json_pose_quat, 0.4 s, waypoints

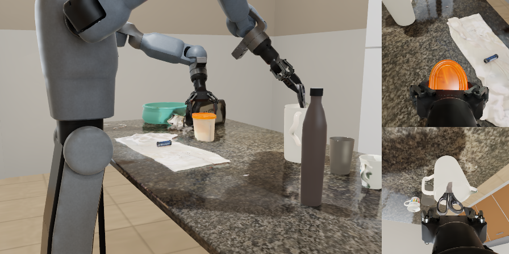R 642 -280 236, 46 -49 -74, 80 59 11, 74. L 529 159 93, -15 -52 -84, -96 27 0, 97. Camera -231 -1257 331, 44 88 -17, 90 -44 0
{"right": {"position": [0.642, -0.280, 0.236], "rotation": [0.344, 0.437, 0.823, -0.117], "gripper": 0.074}, "left": {"position": [0.529, 0.159, 0.093], "rotation": [0.223, 0.579, -0.766, 0.168], "gripper": 0.097}}

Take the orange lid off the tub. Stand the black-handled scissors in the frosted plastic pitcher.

{"right": {"position": [0.652, -0.283, 0.200], "rotation": [0.337, 0.436, 0.826, -0.121], "gripper": 0.039}, "left": {"rotation": [0.223, 0.580, -0.765, 0.167], "gripper": 0.079}}
